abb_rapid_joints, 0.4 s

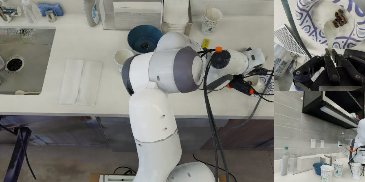R joints 21 46 -48 -124 55 194 -28, 524 -444 67, 27 -74 -61, 67 60 -43, 10. Camera -38 85 954, 45 2 -89, 2 -100 -1
MoveAbsJ [20.5,45.7,-48.0,-123.9,55.5,194.4,-28.1], vmax, fine, tool0;
g_MoveTo 9.5;

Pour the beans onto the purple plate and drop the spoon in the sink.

MoveAbsJ [20.9,45.5,-48.5,-123.8,56.4,194.0,-29.1], vmax, fine, tool0;
g_MoveTo 0.2;
